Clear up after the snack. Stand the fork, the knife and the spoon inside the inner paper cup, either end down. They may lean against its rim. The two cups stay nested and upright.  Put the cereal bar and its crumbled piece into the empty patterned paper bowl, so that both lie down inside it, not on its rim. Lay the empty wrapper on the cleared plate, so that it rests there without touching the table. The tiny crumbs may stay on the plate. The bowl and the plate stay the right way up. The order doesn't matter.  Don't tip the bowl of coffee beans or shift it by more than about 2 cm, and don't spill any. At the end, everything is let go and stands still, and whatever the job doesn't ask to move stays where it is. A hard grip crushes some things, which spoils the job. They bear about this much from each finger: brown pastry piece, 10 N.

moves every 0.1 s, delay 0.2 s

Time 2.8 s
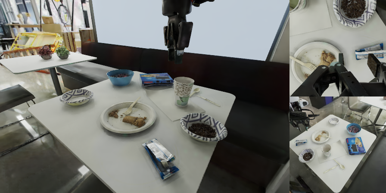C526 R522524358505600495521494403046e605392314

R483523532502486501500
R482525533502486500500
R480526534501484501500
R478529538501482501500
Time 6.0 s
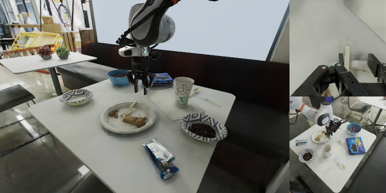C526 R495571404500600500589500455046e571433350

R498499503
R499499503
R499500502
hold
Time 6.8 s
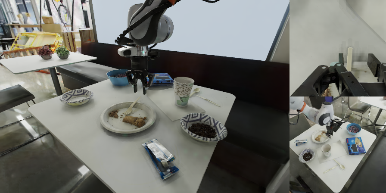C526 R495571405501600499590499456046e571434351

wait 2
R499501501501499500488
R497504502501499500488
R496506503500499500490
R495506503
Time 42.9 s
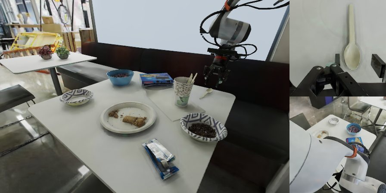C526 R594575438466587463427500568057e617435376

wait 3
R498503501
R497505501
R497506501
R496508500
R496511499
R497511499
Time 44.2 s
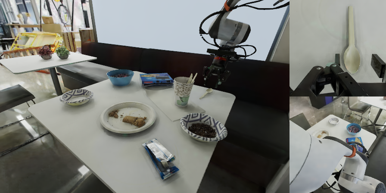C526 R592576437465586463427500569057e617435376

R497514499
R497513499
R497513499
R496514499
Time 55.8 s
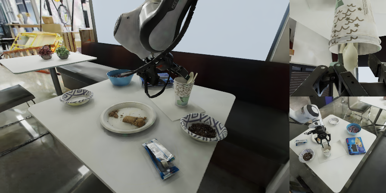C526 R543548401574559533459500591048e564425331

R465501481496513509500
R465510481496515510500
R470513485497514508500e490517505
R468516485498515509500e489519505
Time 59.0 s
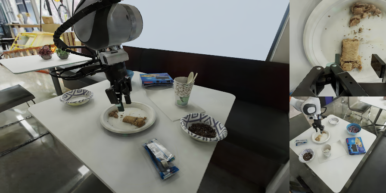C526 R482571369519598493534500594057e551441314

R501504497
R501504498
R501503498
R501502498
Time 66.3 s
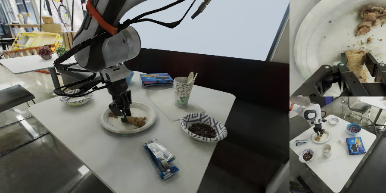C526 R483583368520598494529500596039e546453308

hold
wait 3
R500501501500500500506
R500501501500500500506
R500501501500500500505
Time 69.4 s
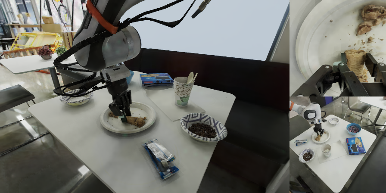C526 R483583368520598494530500596038e546453308

hold
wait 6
R499500500500500499494
R499500500500500499494
R499500500500500499495
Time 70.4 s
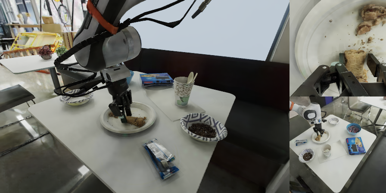C526 R483583368520598493530500596044e546453308

hold
hold
hold
hold
hold
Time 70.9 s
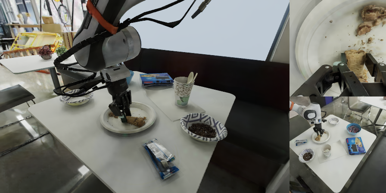C526 R482583368520598494529500596038e546453308

hold
hold
hold
hold
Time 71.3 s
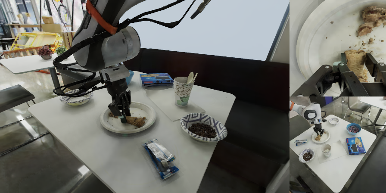C526 R482583368520598493529501596038e546453308

hold
hold
hold
hold
hold
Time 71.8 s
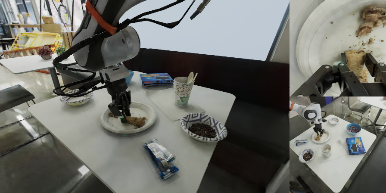C526 R482583368520598493530501596038e546453308

hold
R501500501500500500506
R501500500500500500506
R501500500500500500505
hold
R499498499
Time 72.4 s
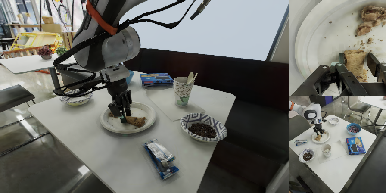C526 R483583368521598493530500595044e546454308

R499498499
R499498499
R499498499
R499498499
R499498499
R500498499500500501493
R500498499500500501493
R500498499500500501495
hold
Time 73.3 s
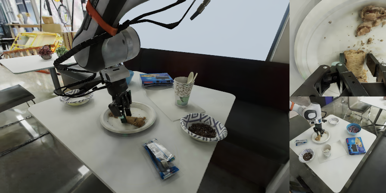C526 R483583368521598493530500595041e546454308

hold
hold
hold
hold
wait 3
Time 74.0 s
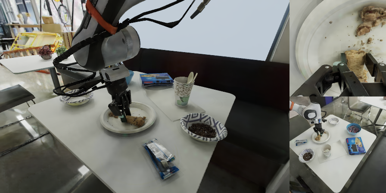C526 R482583368520598493530500595038e546453308

hold
hold
hold
hold
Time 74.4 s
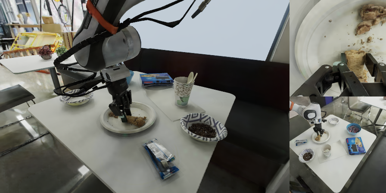C526 R483583368520598494530500595038e546453308

R497485500500497500500
R495470501500494500500
R490463504500486499500
R488461506499480498500
R487470508499476497500
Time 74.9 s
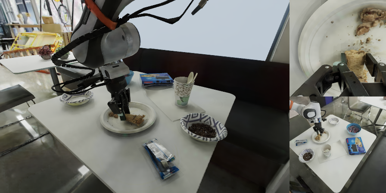C526 R481579369519598495526500596038e547451307

R485479510500474496500
R483488513500472495500
R481494514501472495500
R479497516501472496500
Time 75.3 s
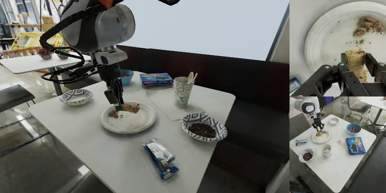C526 R476570370519598499503501600038e548447307

R478501517501472496500
R477503517501472495500
R477503517501471495500
R476503517501471495500
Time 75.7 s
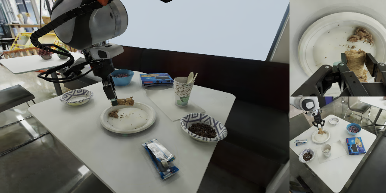C526 R471566372520598505475500597038e547449308

R477503516501472495500
R477503517501472495500
R477503517502472495500
R477503518502472495500
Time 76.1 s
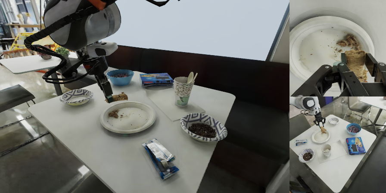C526 R465565376519597512448499586038e547453310

R477504518503472495500
R477504518503472495500
R477504519504472496500
R476505519505472496500
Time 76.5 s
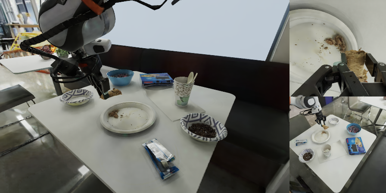C526 R459563380517597519427500568038e546456313

R475505520505472497500
R475505520506472497500
R475505521506472497500
R476505522506471497500
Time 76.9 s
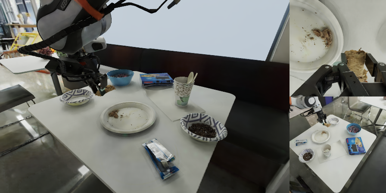C526 R453562384513596527411500545038e546460315

R476505522507471497500
R476505522507472498500
R476505521507472498500
R476505521507472499500
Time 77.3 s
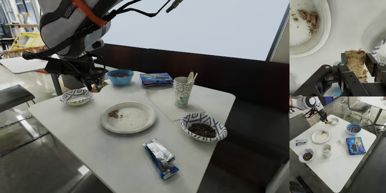C526 R447560389506594534402500518038e546462316

R477505521508472499500
R477505521508472500500
R478506520508472500500
R480506519507472500500
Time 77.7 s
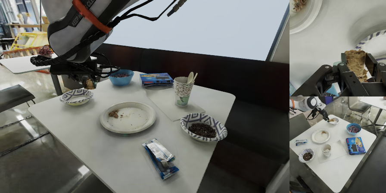C526 R440559395495591541401499490038e546464318

R481506519507473500500
R482505519507473500500
R481505519506473501500
R487507513505480500500
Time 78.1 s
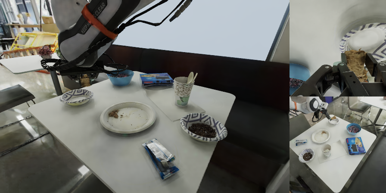C526 R433558400481588544407499463038e547465322

R487507512504482501500
R486506511504483501500
R486506510504483501500
R489506510503487501500
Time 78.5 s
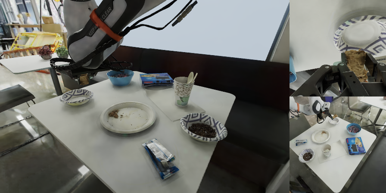C526 R429557404470586542417499444038e548466326

R490506510503489501500
R489507510503489501500
R488507510503489502500
R488507511503489502500
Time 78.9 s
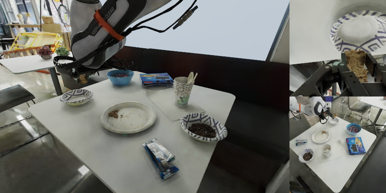C526 R427556406464584540425499434038e549467329

R489507512503489502500
R491507511503491501500
R493507509502494501500
R495508507502497501500
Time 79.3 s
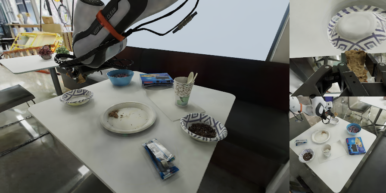C526 R425556407459583537432499426038e550469332

R496508505
R497509504
R498509504
R497506505
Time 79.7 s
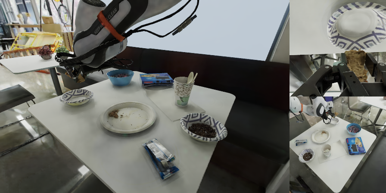C526 R424556408457583537435500424038e550470333

R495500504
R494494503
R494492501
R496494499
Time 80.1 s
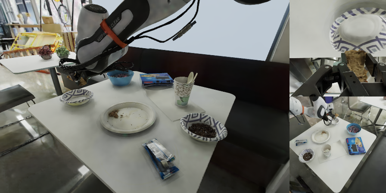C526 R424560409457582537435501424038e551474334

R499497498
R501501498
R503502499
R503502499
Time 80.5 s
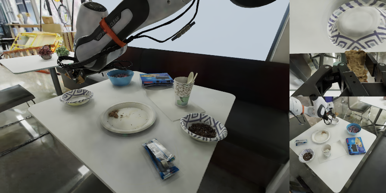C526 R422558409455581537436500423038e551475335

R503501499
R502501499
R502501499
hold
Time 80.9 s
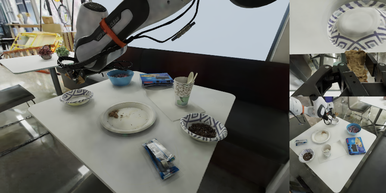C526 R423558409456582537435500424038e551475335

hold
hold
R501505495501495501500
R500510490502489502500
R500522486502485503500
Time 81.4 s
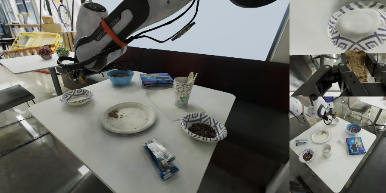C526 R423558409456582537435500424038e551475335

R501532486503483504500
R502537492502487503500
R501541498502492503500
R499533502502495503500
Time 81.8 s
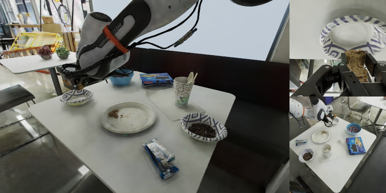C526 R423565404451581532445500417038e552476335

R495522505503497504500
R493510506503497504500
R493502507503498504500
R494497507503498503510
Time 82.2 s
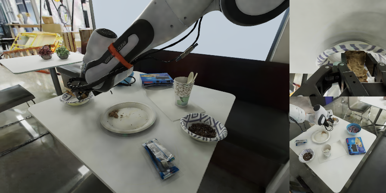C526 R425576402450581530448500414038e553484336

R495496507502498503510
R496497506502498502508
R497498506
R498500504
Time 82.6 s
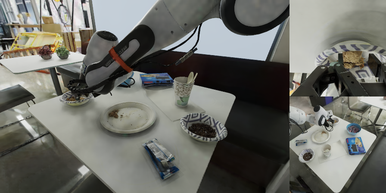C526 R423577403449580530449500414048e554488336

R499501502
hold
hold
hold
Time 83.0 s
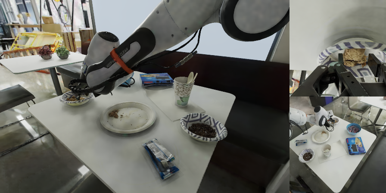C526 R423576404447579531450500414047e555490337

hold
R512486493498502498500
R523472486497504496500
R532466480494508491500e483393487
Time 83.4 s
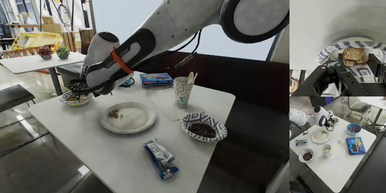C526 R423576404447579531450500413047e554489336

R541462474490513486500e484385480
R550469472487517481500
R561484473485519478500
R565494475485520480500
